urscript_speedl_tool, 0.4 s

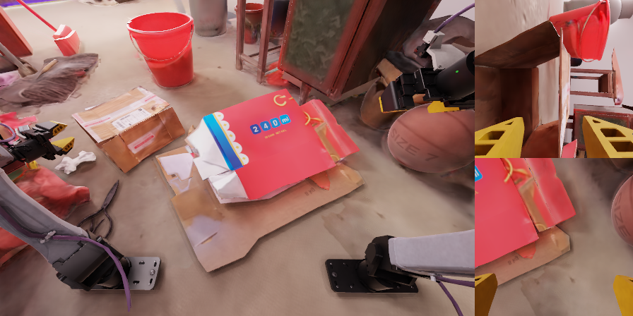R 377 248 350, 2 89 45, 100 -2 -1, 93. L -577 438 474, 34 18 92, 11 -98 15, 44. Camera 566, 0 77 64, 100 0 0

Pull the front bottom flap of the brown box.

speedl(in_tool([0.000, 0.000, 0.000, 0.00, 0.00, 0.00]), a=5) # right
rq_move(0) # right
speedl(in_tool([-0.002, 0.014, 0.064, 0.01, 0.00, -0.01]), a=5) # left
rq_move(149) # left
